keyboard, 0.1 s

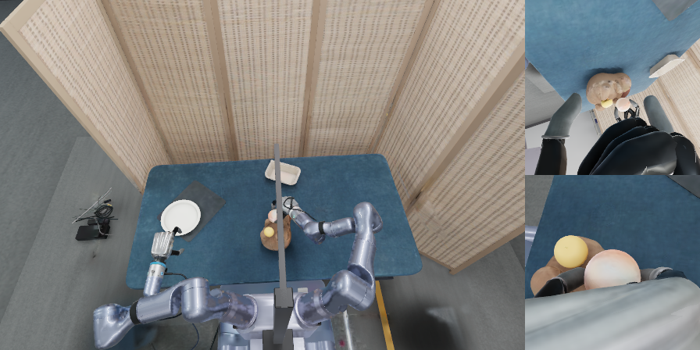R 25 1263 620, -62 76 -20, -19 10 98, 57, tips -6 87 129, -19 135 148, -23 84 86, -35 87 69, -52 89 61. L -383 1208 478, 70 62 36, -16 -36 92, 64, tips 31 89 127, 47 142 140, 41 86 80, 48 89 59, 62 90 47. Camera 1427, -2 83 56, 100 3 0

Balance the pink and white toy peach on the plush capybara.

R> f2 x46 L> z6
